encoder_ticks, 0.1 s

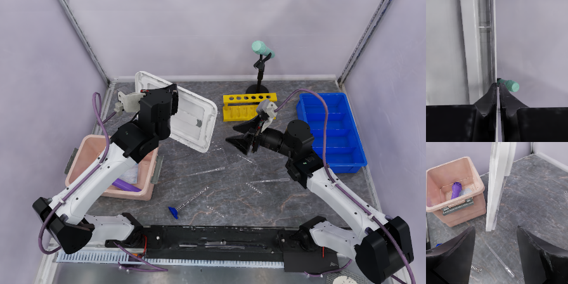R joints 29 63 44 19 -36 10, 263 -39 297, 42 91 1, 89 -42 -18, 49. L joints -38 73 79 -24 -47 -90, 366 143 386, 96 16 -22, 25 -20 95, 2. Camera -154 -13 967, 50 4 -87, 3 -100 -4
2374,2768,2554,2261,1644,2162,49,1611,2881,2947,1772,1515,1029,2

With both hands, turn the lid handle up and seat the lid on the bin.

2374,2768,2554,2261,1644,2162,50,1615,2837,2909,1823,1527,1003,0
